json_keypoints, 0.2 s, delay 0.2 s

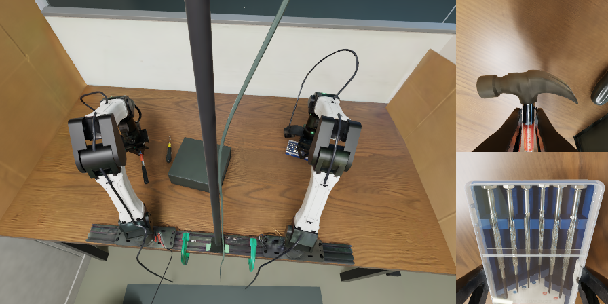R 376 -314 78, -10 1 -100, 95 -28 -9, 69. L 303 344 80, -5 -2 -100, 42 -91 0, 9. Camera -183 -36 847, 56 3 -83, 8 -100 1
{"right": {"points": [387.8, -314.5, 197.5, 333.7, -301.2, 82.2, 418.8, -326.3, 73.8]}, "left": {"points": [309.2, 346.3, 199.6, 308.9, 330.5, 79.7, 296.6, 357.2, 79.9]}}

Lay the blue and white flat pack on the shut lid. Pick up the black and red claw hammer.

{"right": {"points": [390.2, -309.8, 226.1, 365.3, -303.7, 106.4, 412.1, -317.5, 105.9]}, "left": {"points": [309.7, 297.5, 289.5, 325.6, 289.6, 170.4, 312.4, 304.6, 169.3]}}
